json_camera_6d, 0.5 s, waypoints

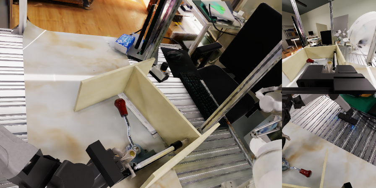R -58 182 638, 67 -30 68, 60 76 -26, 6. Camera 765, 34 -65 -68
{"arm": {"position": [-0.058, 0.182, 0.638], "rotation": [0.442, -0.583, -0.682, 0.601, 0.757, -0.257], "gripper": 0.006}}

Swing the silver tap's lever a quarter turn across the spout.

{"arm": {"position": [-0.062, 0.209, 0.644], "rotation": [0.436, -0.590, -0.679, 0.663, 0.721, -0.201], "gripper": 0.000}}
